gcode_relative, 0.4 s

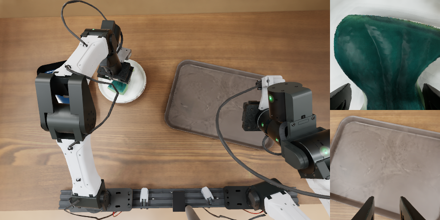R 246 -198 233, 61 5 -79, 0 -100 -6, 26. L 428 210 43, -1 0 -100, -28 -96 1, 72. Camera 62 33 790, 30 1 -95, -2 -100 -1

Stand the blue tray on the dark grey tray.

T1 G91 G1 X-18.5 Y-30.4 Z8.9 A-1.5 B-1.1 C-0.7 S26.8
T2 G91 G1 X0.1 Y1.0 Z58.6 A0.1 B-0.9 C3.6 S72.2
